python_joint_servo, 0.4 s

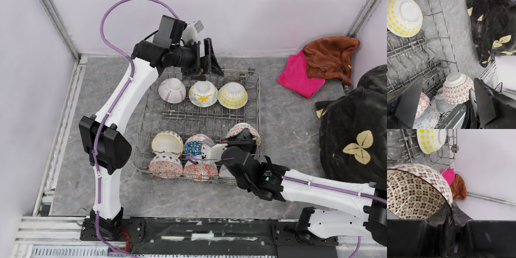R joints 63 71 39 -1 52 -59, 268 -109 202, 93 12 -34, 35 -4 94, 5. L joints -26 119 126 -50 31 -29, 424 -5 286, 35 -74 -58, -33 -67 66, 73. Camera -143 26 978, 48 2 -88, 2 -100 -2
right.servo_j([1.097, 1.233, 0.680, -0.017, 0.903, -1.023])
right.gripper.move(0.005)
left.servo_j([-0.446, 2.071, 2.193, -0.872, 0.539, -0.503])
left.gripper.move(0.073)

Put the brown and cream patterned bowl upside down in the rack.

right.servo_j([1.093, 1.079, 0.525, 0.367, 0.777, -1.402])
right.gripper.move(0.000)
left.servo_j([-0.397, 1.901, 1.980, -0.997, 0.757, -0.673])
left.gripper.move(0.074)
